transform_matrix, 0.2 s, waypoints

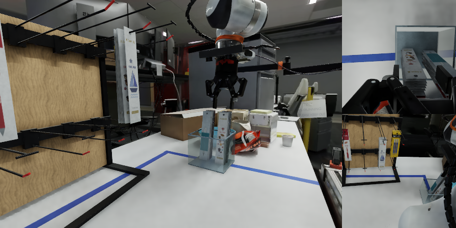R 366 -202 208, 1 20 -98, 100 -7 0, 53. Camera 191 398 267, 54 -83 -13, -84 -54 -2
matrix: 0.065 0.998 0.009 0.366 0.977 -0.066 0.204 -0.202 0.204 -0.005 -0.979 0.208; gripper: 0.053

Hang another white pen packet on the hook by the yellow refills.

matrix: 0.063 0.998 0.010 0.364 0.977 -0.063 0.204 -0.200 0.204 -0.003 -0.979 0.208
